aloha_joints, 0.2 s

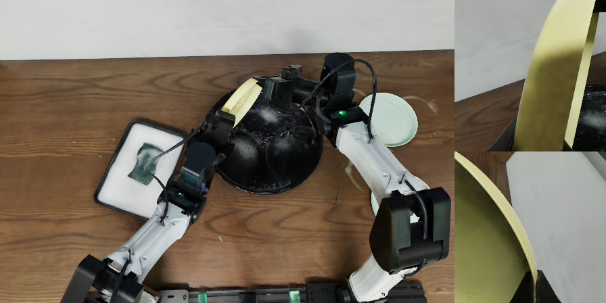R joints 9 108 80 9 -51 -62, 488 -36 268, 46 86 -20, 66 -18 73, 4. L joints -29 87 42 32 -12 9, 416 57 222, 94 -28 -21, -32 -93 -19, 14. Camera 70 56 909, 35 -2 -94, -4 -100 1
[-0.507, 1.514, 0.739, 0.564, -0.213, 0.151, 0.15, 0.162, 1.880, 1.399, 0.163, -0.896, -1.085, 0.04]

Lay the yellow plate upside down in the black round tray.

[-0.530, 1.525, 0.709, 0.638, -0.251, 0.218, 0.00, 0.143, 1.841, 1.275, 0.332, -0.918, -1.029, 0.00]
